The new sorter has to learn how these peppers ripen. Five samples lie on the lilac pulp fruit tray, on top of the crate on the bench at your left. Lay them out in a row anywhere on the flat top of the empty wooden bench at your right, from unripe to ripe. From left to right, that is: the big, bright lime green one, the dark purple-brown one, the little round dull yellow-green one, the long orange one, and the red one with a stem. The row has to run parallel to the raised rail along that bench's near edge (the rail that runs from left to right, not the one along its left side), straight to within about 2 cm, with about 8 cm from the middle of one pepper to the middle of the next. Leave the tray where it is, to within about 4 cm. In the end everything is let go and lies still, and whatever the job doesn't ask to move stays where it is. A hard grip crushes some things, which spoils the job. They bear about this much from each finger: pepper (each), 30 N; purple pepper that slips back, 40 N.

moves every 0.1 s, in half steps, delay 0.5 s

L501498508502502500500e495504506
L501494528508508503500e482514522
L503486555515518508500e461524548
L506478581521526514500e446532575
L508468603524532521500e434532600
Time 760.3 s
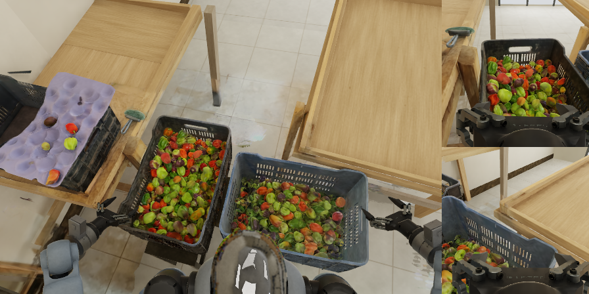C561 R614742329471557577593498537103e608716188 L391746335534560573591499459104e391716195

L510458616527538527500e427522621
L508448623529540535500e428506635
L503438627528542543500e431482648
L491424624525542553500e438454651
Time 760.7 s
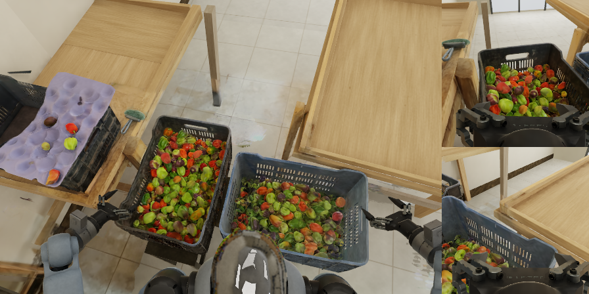C561 R614742329471557577593498537103e608716188 L392743345539555574585509449104e385719204

L472412614522538563500e449426642
L450398599521532570500e465402625
L423382583517524574500e478384602
L397366560512516576500e492372578
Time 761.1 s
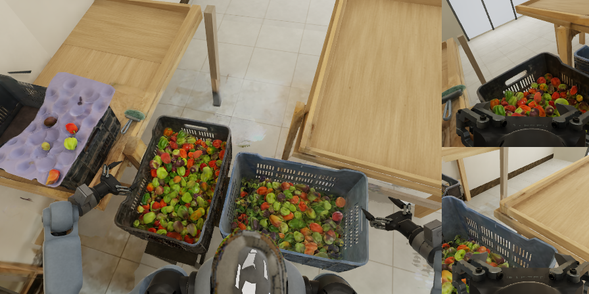C561 R614742329471557577593498537103e608716188 L395731373548553570555545429104e370717233

L380352536509506573500e503372553
L372344511507498569500e512374525
L367344484506492563500e518386502
L384356470503490549500e519408494
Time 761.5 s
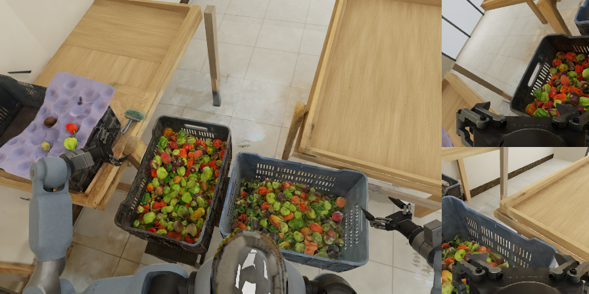C561 R614742329471557577593498537103e608716188 L384710391532566568506571429104e363698255

L413396467501490534500e517436490
L446440476500492520500e511464491
L477478490499496508500e505488494
L492500497
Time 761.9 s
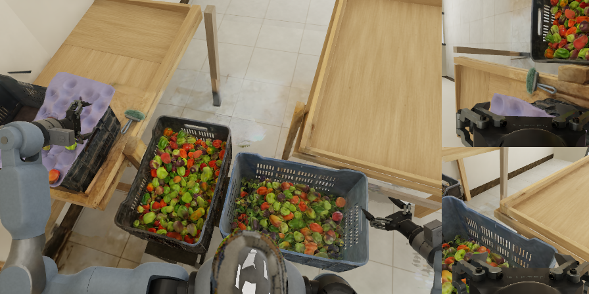C561 R614742329471557577593498537103e608716188 L360680392498570571471568432104e365676262

L496504500
hold
hold
L500506498500498498500e500502498
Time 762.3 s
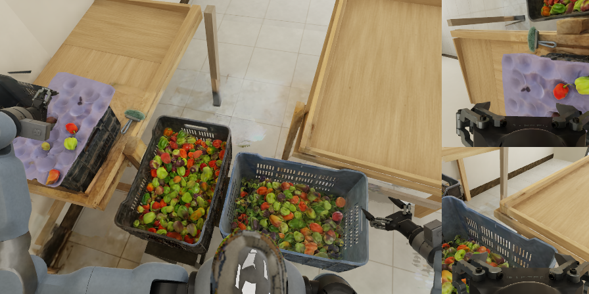C561 R614742329471557577593498537103e608716188 L351669389486569571466564431104e367667261

L502514498499496488500e500500496
L506528499496492478500e500496496
L500540496495484467500e503494492
L499546490494478457500e503492488
L495550485493474451500e504490484
L490550483491468447500e504488482
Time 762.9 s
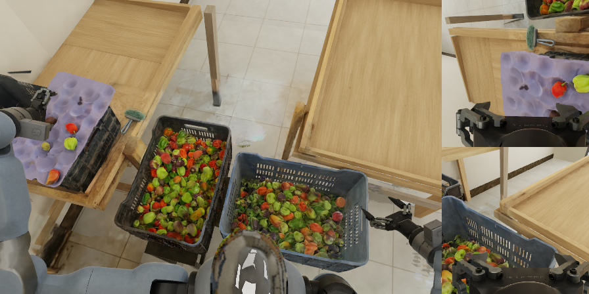C561 R614742329471557577593498537103e608716188 L352671388489571570471565430104e367667261

L482550478492462443500e504488482
L475546473490458441500e504488478
L469542469490456441500e504488478
L463534466490454443500e504490478
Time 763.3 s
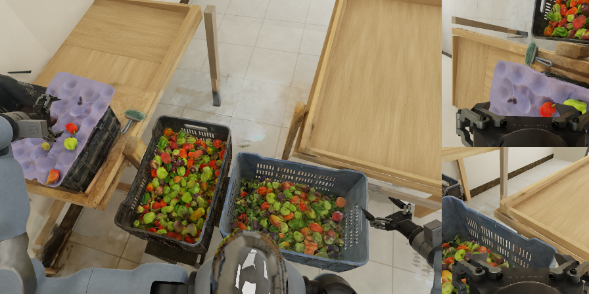C561 R614742329471557577593498537103e608716188 L353681386503575566505565425104e367665258

L461530464490454445500e504492478
L459524464491456447500e504492478
L457518464491460453500e504492480
L459514466492464459500e504494484
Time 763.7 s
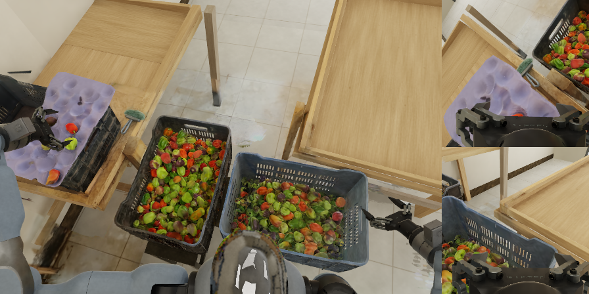C561 R614742329471557577593498537103e608716188 L349690381517576563553547429104e368663255

L467508470495470465500e504496484
L472508477496478476500e503496488
L481504486497486486500e501498494
L490500495498494496500e500500498
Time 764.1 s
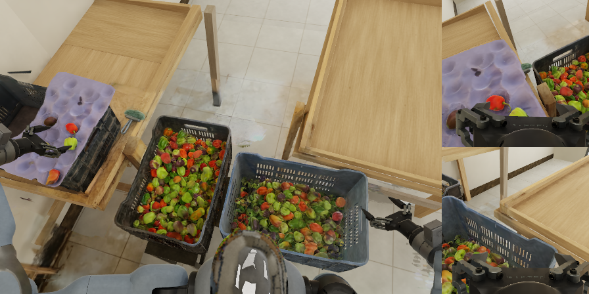C561 R614742329471557577593498537103e608716188 L343694375525572564582520446104e369662251

hold
hold
hold
hold
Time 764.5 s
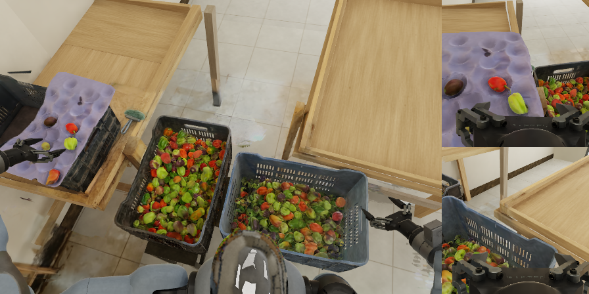C561 R614742329471557577593498537103e608716188 L338695371528569567592501460104e369661249

L503522510500500500494
L506544521500500500494
L512558523500502498488
L510556523500502498488e499500510
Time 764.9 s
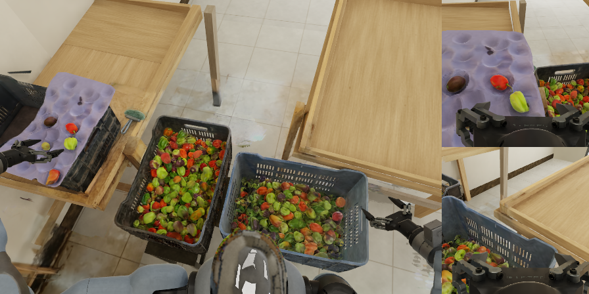C561 R614742329471557577593498537103e608716188 L337696371528569567592502460103e369662249

L513552529500500500488e502492516
L513556531496500502488
L515538526498502500488
L511520515500500500488
L503504506502500500488
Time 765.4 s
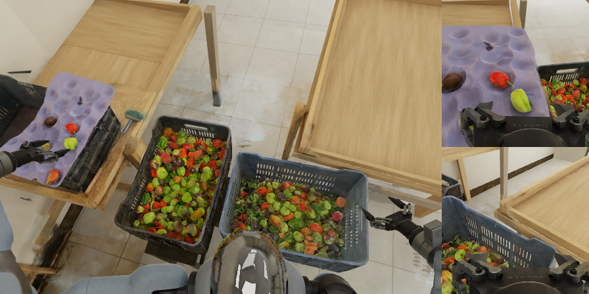C561 R614742329471557577593498537103e608716188 L339705376528568568592501460089e368665251

L504502502500500500488e504488502
L502502500500500500488e504488504
L500502500500500502488
L502504500500500500488
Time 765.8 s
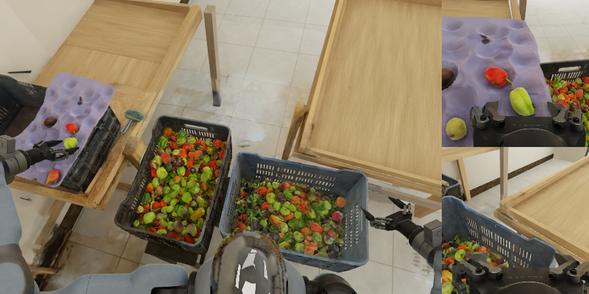C561 R614742329471557577593498537103e608716188 L340712380528569567592502460073e368664253

L502502500500500500488
L500502500500500500488
L500500500500500500488
L500500500500500500488
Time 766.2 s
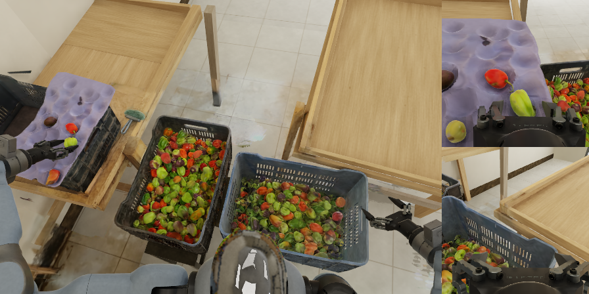C561 R614742329471557577593498537103e608716188 L341712381528569567592502460057e368664253

L500500500500500500488
L500500500500500500488
L500500500500500500488
L500500500500500500488
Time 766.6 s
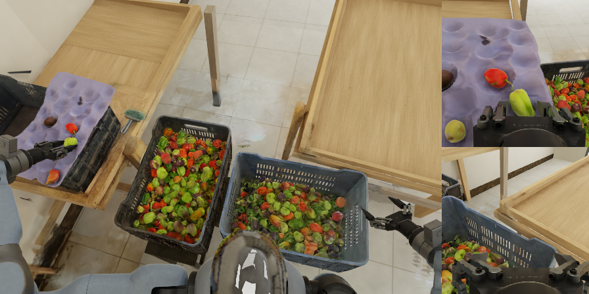C561 R614742329471557577593498537103e608716188 L341712381528569567592502460041e368664253

L500500500500500500488
L498500500500500500488
L500500500500500500488
L500500500500500500494
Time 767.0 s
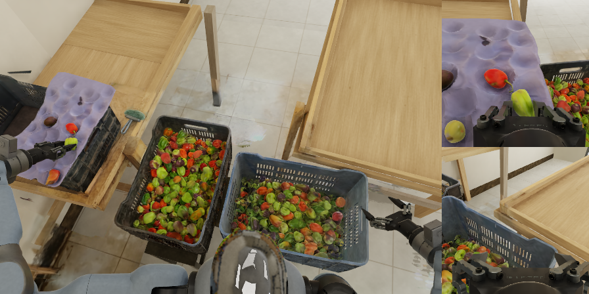C561 R614742329471557577593498537103e608716188 L341712381528569567592502460031e368664253

L500500500500500500494
L504474496502500498494
L507448495504500498504
L521432490513500495500
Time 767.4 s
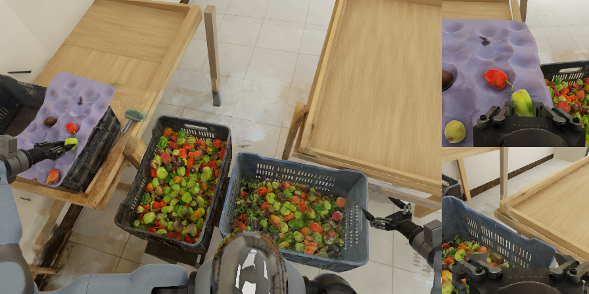C561 R614742329471557577593498537103e608716188 L341712381528569567592502460028e368663253

L534428485519500492500e511484449
L525462488511502495500e509486467
L509488495
L504502500
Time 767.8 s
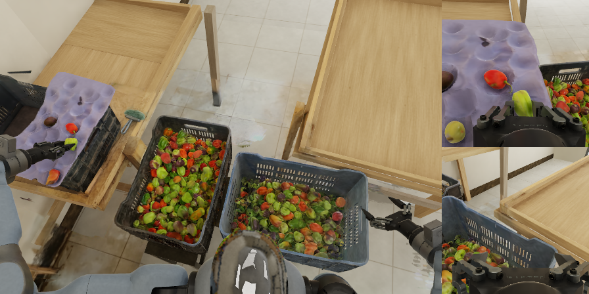C561 R614742329471557577593498537103e608716188 L342706380529567569592501460027e369662250

hold
hold
hold
hold
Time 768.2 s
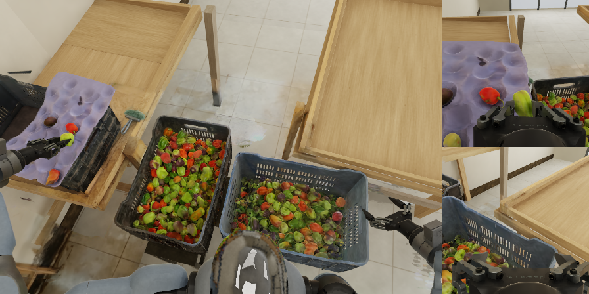C561 R614742329471557577593498537103e608716188 L345699378530562572592501460027e370660246

L506494505502502504500e502498498
L516486516504506517500e506486501
L537472534507514533500e514472503
L565458551511524549500e519456512
L599446570516534560500e526446519
L642438585519544568500e533438528
L694438592523556573500e538434538
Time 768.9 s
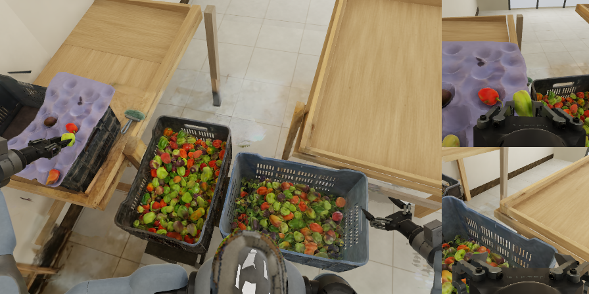C561 R614742329471557577593498537103e608716188 L346698380529562573591507459027e371658247

L755448586527568573500e544434547
L811472568529580567500e548436557
L704498529514552538500e530462537
L723522501511556531500e532466541
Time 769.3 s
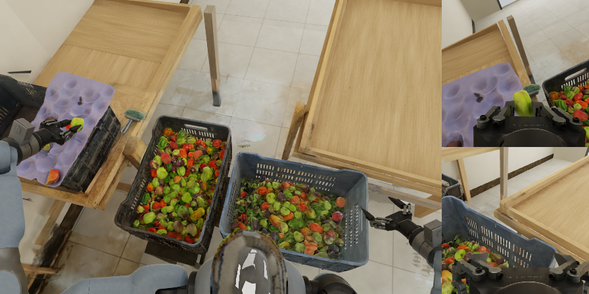C561 R614742329471557577593498537103e608716188 L364686394517563576568548444027e376649250

L806536477522582542500e546458561
L743534466511562527500e536468544
L724560430506560521500e534476546
L779578382510584523500e544474561
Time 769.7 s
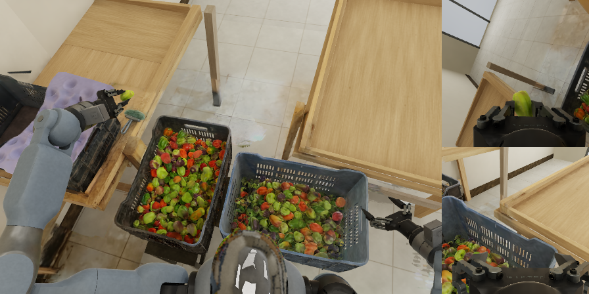C561 R614742329471557577593498537103e608716188 L418678407528557577506579439027e385636261

L710566395502562516500e534480544
L665572380499554510500e530488541
L687576340499570510500e537488552
L687592300493574511500e542488557
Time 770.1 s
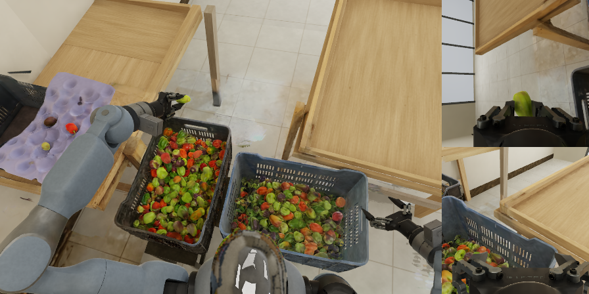C561 R614742329471557577593498537103e608716188 L462684402547557568468582453027e391631269

L616568343493552505500e530494541
L562540400496532502500e518496524
L522518460498512502500e509498511
L505504492
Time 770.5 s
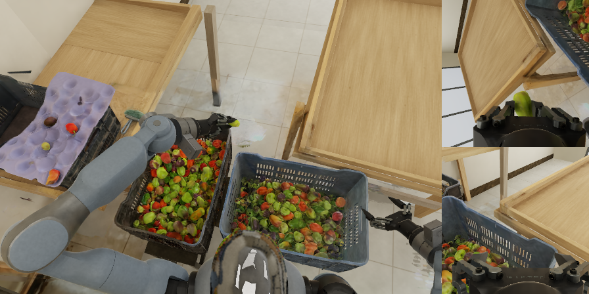C561 R614742329471557577593498537103e608716188 L508699373569562537441578480027e398628278

hold
hold
hold
R487494509502496502500e506500505
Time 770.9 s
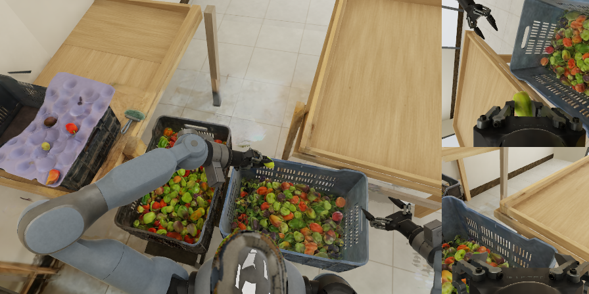C561 R614742329471557577593498537103e608716188 L523708351575564517436576494027e403626284

R451480529507488509500e524498521 L500500502500500500504
R402462554512474517500e546494541
R359444566515464526500e566488561 L500500500
R331428565515458532500e576482578
R314420551512456537500e577476592
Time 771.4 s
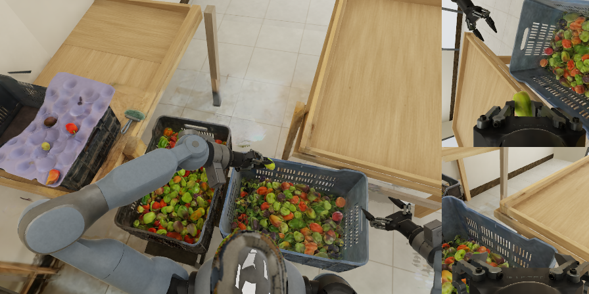C561 R612741331468556577592499539103e611716190 L524708351574565517435576494026e403626284

R309416537508456539500e574470602
R319420520502458540500e567466607
R336426508498464538500e558462606
R361438498493470533500e544460599
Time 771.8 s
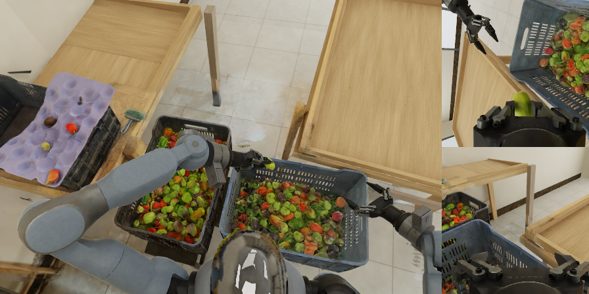C561 R582728343439538570578512561103e622713203 L524708351574565517435576494026e403626284

R388452493489476527500e532462586
R420468494490482519500e521470567
R454484497495490510500e512482541
R482494500e504492517
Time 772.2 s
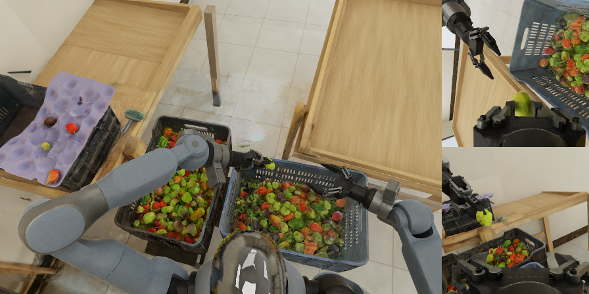C561 R547711348415515550552531579103e635706223 L524708351574565517435576494026e403626284

R496498500
hold
hold
hold
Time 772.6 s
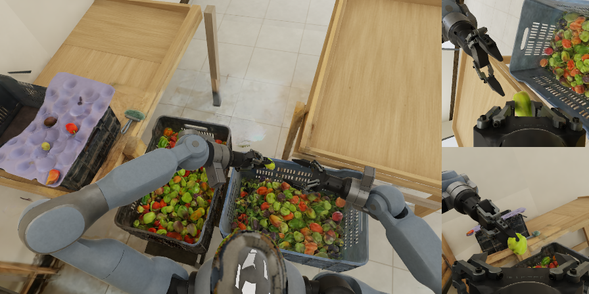C561 R533705347409507540539541582103e639701234 L524708351574565517435576494026e403626284

R490500503500500500495
R481502506500500500495
R477504506500498500490
R479504506498500500490
R481504506498500500490 Le491510507
R488502501500498500490 Le489512509
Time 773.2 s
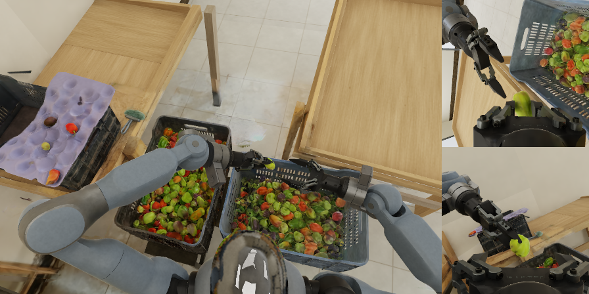C561 R532705347409507540540540582102e640700236 L524708351574565517435576494026e403626284

R490504503500500500490
R489504505500500500490
R488504503498500500490
R489504505498500500490
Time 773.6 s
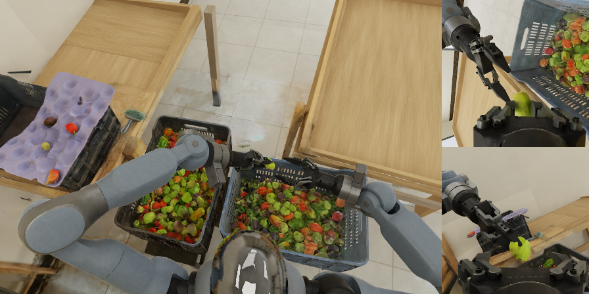C561 R528705349409507540539541583089e641698240 L524708351574565517435576494026e403627285

R490504503500500500490
R490504503500500500490
R490504503498500500490 Le491510509
R490502503498500500490 Le491512509
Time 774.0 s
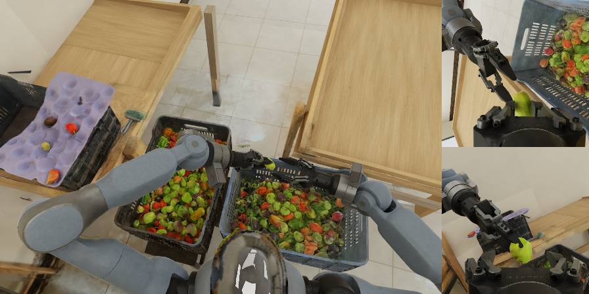C561 R526705350409507540539541582078e641697242 L524708351574565517435576494026e402627285

R490502503500500500490
R490502503500498500490
R492504501500498500490
R494504503500500500490
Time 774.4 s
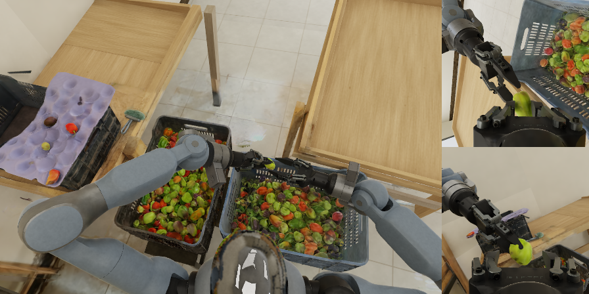C561 R524706351409507540540541582065e641696245 L523708351574565517435576494026e401628286

R491504505498500500490
R491504505498500500490
R496504504500500500490
R498502502500500502490
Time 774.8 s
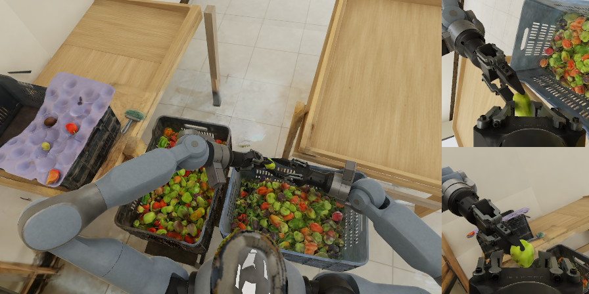C561 R522706351408507540539540583051e641694247 L524708351574565517435576494026e400629286

R498502500500500500490 Le493508505
R498502498500500500490 Le495508506
R498502498500500500490
R498500498500500500490
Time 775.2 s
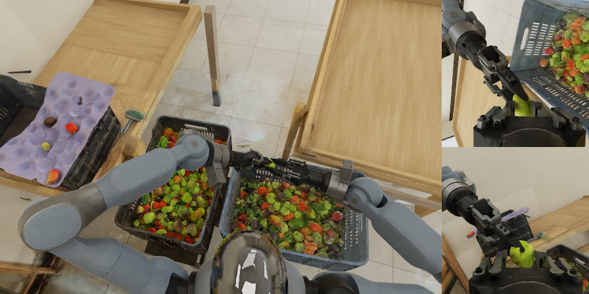C561 R521706352409507540539541583038e642693249 L524708351574565517435576494026e400629286

R498500498500500500490
R498500498500500500495
R500500498500500500495
R500500498500500500495
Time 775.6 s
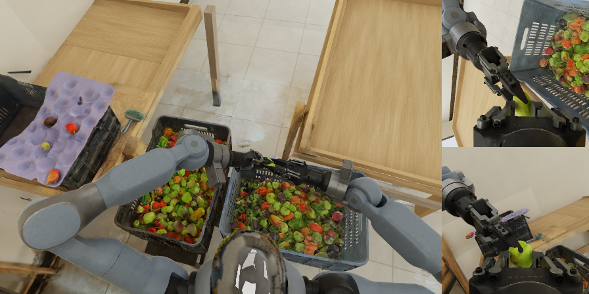C561 R521706352409507540539541582033e642693249 L523708351574565517435576494026e400630287

R500500498500500500505
hold
hold
L500500502500500500540
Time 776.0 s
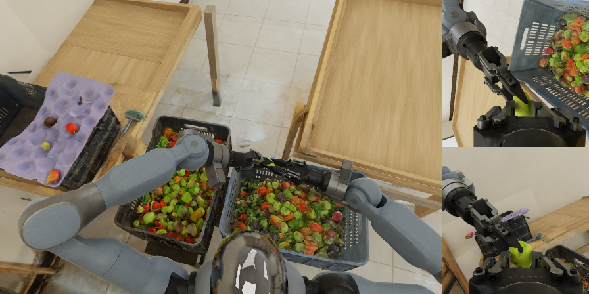C561 R521706352409507540539541582032e642693249 L523708351574565517435576494026e400630287

L500500502500500500540
L500500502500500500540
R502500504 L500500500500500500531
R502500504 L500500500500500500519
L500500500500500500509
hold
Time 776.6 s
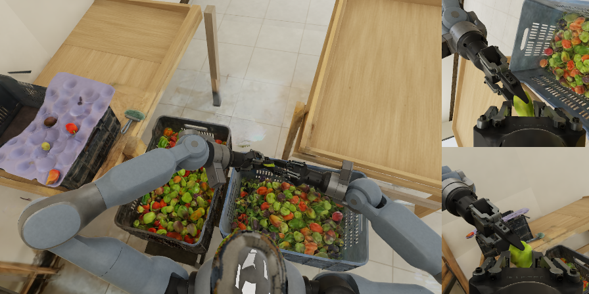C561 R521706351409507540539541583032e642694249 L524708351574565517435576494054e400630287

hold
hold
hold
hold
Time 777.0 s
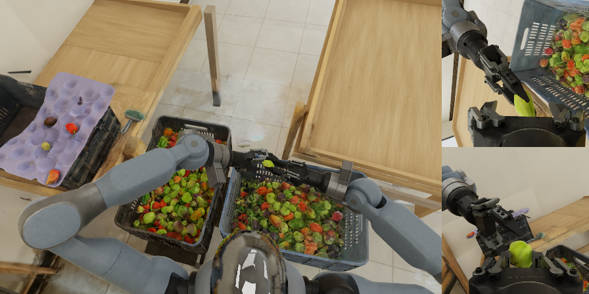C561 R521706351409507540539541583032e642693249 L524708351574565517435576494085e400630287

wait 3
R507508511498502498500e500498504
R522528544495510493500e500492516
R545554587487522485500e501486530
R572578624484534478500e500482544
R596596646483540472500e498482556
R619614659479546468500e495484568
R638618661477550466500e490490575
